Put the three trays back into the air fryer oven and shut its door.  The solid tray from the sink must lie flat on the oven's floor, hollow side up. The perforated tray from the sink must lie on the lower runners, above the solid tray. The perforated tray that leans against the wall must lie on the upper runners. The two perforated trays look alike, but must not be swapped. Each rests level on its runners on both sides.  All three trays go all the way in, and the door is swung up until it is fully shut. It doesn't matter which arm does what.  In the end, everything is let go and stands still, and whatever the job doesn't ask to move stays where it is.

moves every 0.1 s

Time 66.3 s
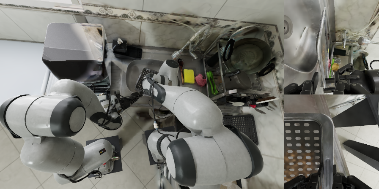C574 R541731313490597477464475410022e551588238 L521727319582516555507402517036e441601265

L505509503
L505507503
L503505503
L501503502
hold
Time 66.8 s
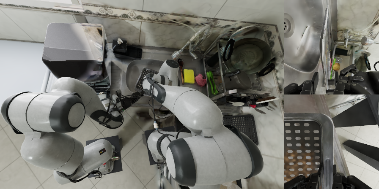C574 R541731313490597477464475410022e551588238 L523729320583517554507402519036e440603268

L498500500
L497499500
L497498499
L498498499
L499498498
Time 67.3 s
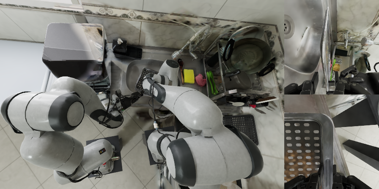C574 R541731313490597477464475410022e551588238 L523730321582516554507402518036e439604269

L500499497
L500499497
L499499497
L499499498
L499499498
L499499499
hold
L499498500
L499498500
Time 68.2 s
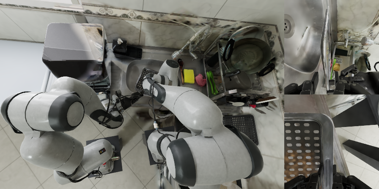C574 R541731313490597477464475410022e551588238 L523730320582516554507402518036e439603268

L499498500500499500464
L500499500500499500464
L500499501500499500465
L500499501500499500480
L500499502500499500495
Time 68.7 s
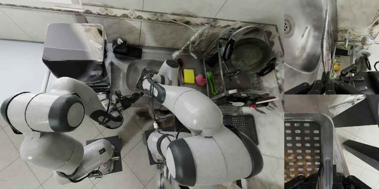C574 R541731313490597477464475410022e551588238 L523730320582517554508402518003e439603268

L500499502
L500499502
L500499502
L500499502
L500499502
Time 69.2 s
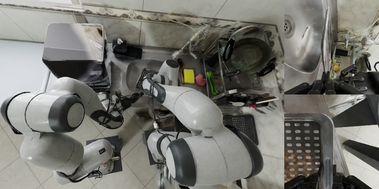C574 R541731313490597477464475410022e551588238 L523730320582517555508402519003e440603268

L500499502
L500499502
L500499502
L500499502
L500499502
L500499502501500500514
L500499502501500500512
L500499501500500500513
hold
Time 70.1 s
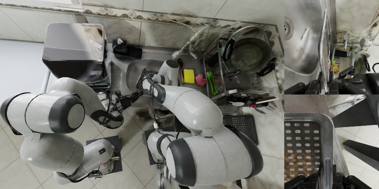C574 R541731313490597477464475410022e551588238 L522729321581516556508402517016e440603267

L502502497
L502503496
L502503496
L502503496
L502503496
L502503497
L501503497
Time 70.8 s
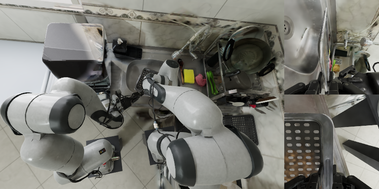C574 R541731313490597477464475410022e551588238 L523729321582517555508402518016e440602267

L501503500
L501502502
L501502503
L501502503
L501501503
L501501503
L501501503
L501501503
L501501503
L501501503
L501501502
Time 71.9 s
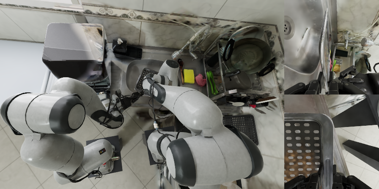C574 R541731313490597477464475410022e551588238 L523729321582517555508402518016e440602267

L501501501
L501502500
L501501499
hold
hold
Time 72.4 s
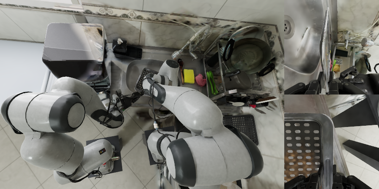C574 R541731313490597477464475410022e551588238 L523729321582517555508402519016e440603268

hold
hold
hold
L499500500501500500484
L499500500501500500484
L499500500501500500485
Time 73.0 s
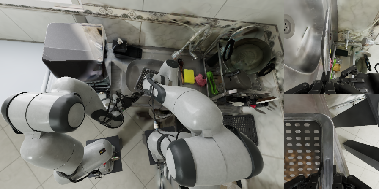C574 R541731313490597477464475410022e551588238 L523730321582517554508402519004e440603268

hold
hold
hold
hold
hold
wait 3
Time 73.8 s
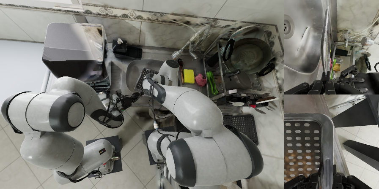C574 R541731313490597477464475410022e551588238 L523730321582517554508402518004e440603268

hold
hold
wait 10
R500501500500500500518
R500501500500500500518
R500501500500500500518
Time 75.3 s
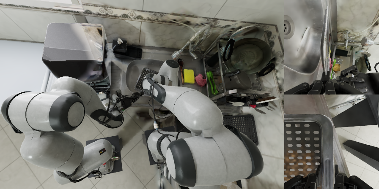C574 R541731313490597477464475410029e551588238 L523730321582517555508402518004e440603268

R500501500500500500511
L504498499
L505497498
L505497498
L505497498
L505497498
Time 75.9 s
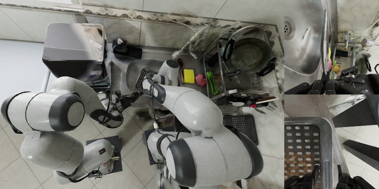C574 R541731313490597477464475410040e551588238 L522730321582517555508402518004e439603268

L503498499
L502498500
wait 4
R504487497
R509473494
R525457483500500499500
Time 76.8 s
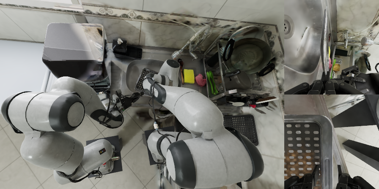C574 R542729313490597476464474410040e551589234 L523730321582516554508402518004e440603268

R540444474501499498500
R556442464502499497500
R565447456503499496500
R569457449503498495500 L492490494501502501496
R570466445503498494500 L485480487502504501496
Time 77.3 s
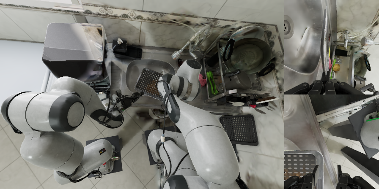C574 R563711301494597477464476410040e547594210 L523729321582516554507402518004e440602267

R570473444502498494500 L471468476504508502496
R570478445502497494500 L460460466505510502496
R570482446502497493500 L447461458506511503496
R570485446502497493500 L440465453506510503496
R571489447502496492500 L435474451506508502496
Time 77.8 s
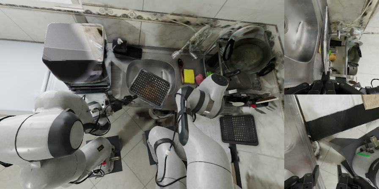C574 R591704281503598479466481408040e536604194 L508717309589512544509401510004e443594250

R571492447502496491500 L434480452505505501496
R572496448502496491500 L435487454505502499496
R573500451503495490500 L436491456504500498496
R575505454503494489500 L436495458505499497496
R575509455503494489500 L437497459505497497496
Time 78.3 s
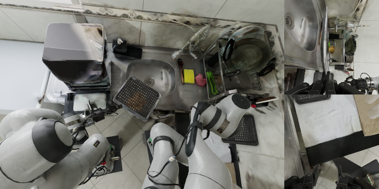C574 R617703264514597481470486406040e526608192 L487714293591511540509401506004e439591239

R575513457502494489500e504486517 L437500460506495497496
R577517458501494489500e518476524 L437503461505494497496
R579523460499494489500 L435505463505492496496
R581528461498494490500 L433507465505491496496
R584532460496494490500 L430508467505489496496
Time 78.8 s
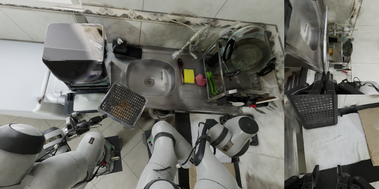C574 R646709250535593492478500402040e530604199 L461714277588508548507400504004e426592232

R588534458495494490500 L429509467505488496496
R591538458494493490500 L427510468505486497496
R592542458492493490500 L426511469505484497496
R590543460491494490500 L425512473504482498496
R570538471491496493500 L447511480503487498496
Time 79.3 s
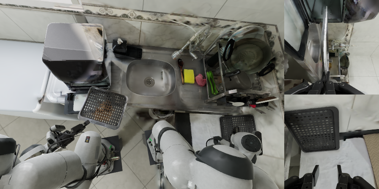C574 R674718238551586498487505401040e560592222 L434715268576504565504400501004e412598225

R570542476491495494500 L448511482503487499496
R571544479493494493500 L450511486503487499496
R578543478493493490500e618569622 L444512490503485500496
R574540477491494490500e600570594 L447512497503485500496
R563541478490494492500 L455513503503486500496
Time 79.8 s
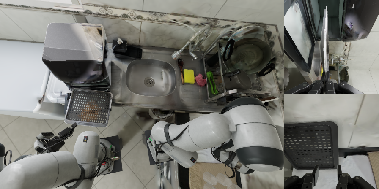C574 R695730233559581500493505400040e595601254 L416717266564502577503400500004e404602221

R542533486492496496500 L472511503502491500496
R528518490495497497500 L485509501502495500496e484512506
R517504492497499498500 L492507499501497500496e488509506
R512497494 L495506498
R509497495 L495507498
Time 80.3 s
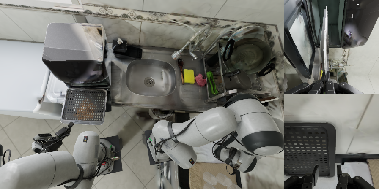C574 R701737231560580498496501400040e606611261 L411718266560500580501400499004e401604221

R508498497 L496507498
R506499498 L497506498
R504500499 L498505499
R502501499 L499503500
R501501498
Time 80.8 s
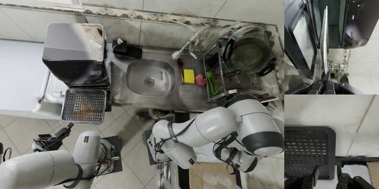C574 R703736231561579498496500400040e606611261 L410720266559500581502400499004e400606222

R500502498
hold
hold
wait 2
L501499507
L503499514
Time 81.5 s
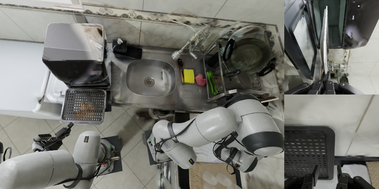C574 R703736230561579497496499400040e606611261 L410720267558500581502400499004e399606223

L505499520501500501496
L508500525
L508500526
L508501524
L506502522
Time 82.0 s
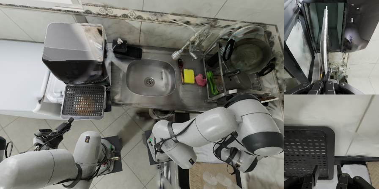C574 R703736230561579497496499400040e606611261 L410719274558498581502400496004e399606225

L505503520
L504503519
L504503519497501501496
L504503520497501500496
L503503520497501500496
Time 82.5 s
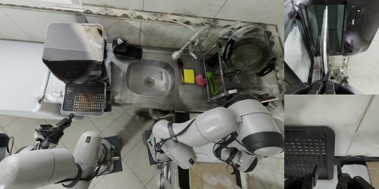C574 R703736230561579497496499400040e606611261 L409719281558498581503400495004e399606228

L501503515496501500496
L498503509496501500496
L495503505496500500496
L492502503497500500496
L493502502497500500496
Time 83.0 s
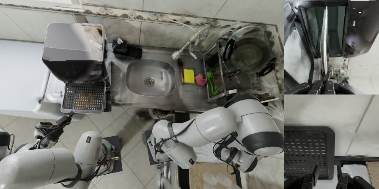C574 R703736230561579497496499400040e606611261 L409719284559498581504400495004e399606229

L495502502497500499496
L496502502497500499496
L496502502497500499496
L497502502497500499496
L497502502497500499496
L497502502
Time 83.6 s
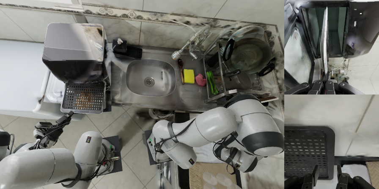C574 R703736230561579497496499400040e606611261 L408719284559499581503400496004e399606230

L498501501
hold
hold
hold
hold
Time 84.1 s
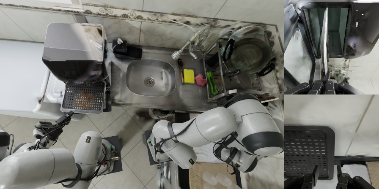C574 R703737230561579497496499400040e606611261 L408720284559500581503400498004e399606229

hold
hold
hold
hold
hold
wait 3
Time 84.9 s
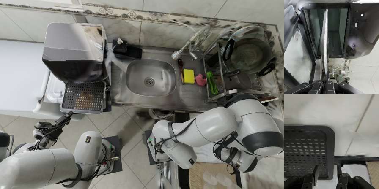C574 R703737230561579497496499400040e606611261 L407720284558500581503400498004e400606229

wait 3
L503501502500499500496
L506502503500498500496
L508502505500496500496
L509502506500495501496
L509501508500495501496
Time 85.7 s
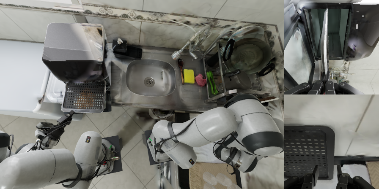C574 R703737230561579497496499400040e606611261 L409720285555500583501400499004e401605229

L508500510501496502496
L508500513501496502496
L507500515501496503496
L507501516501496503496
L507501516501496503496
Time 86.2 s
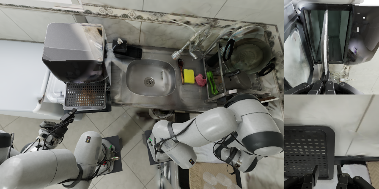C574 R703737230561579497496499400040e606611261 L412720289550499587501400499004e402604229

L505501512501498503496
L504501508501499503496
L502500505501500503496
L502501503501501503496
L501501503501501503496
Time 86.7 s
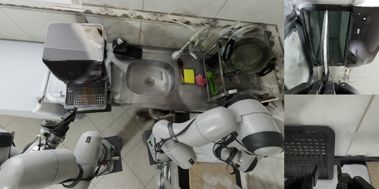C574 R703737230561579497496499400040e606611261 L413720291548499588501400499004e403603229

L501501503501501503496
L501500503
L501500502
hold
hold
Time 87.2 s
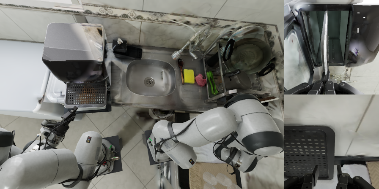C574 R703737230561579497496499400040e607611261 L413720292549500587503400498004e403603230

hold
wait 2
R504507499 L500501507
R508514498 L500502515
R512521498 L500502523
R515526498500500501500 L501502527499500499496
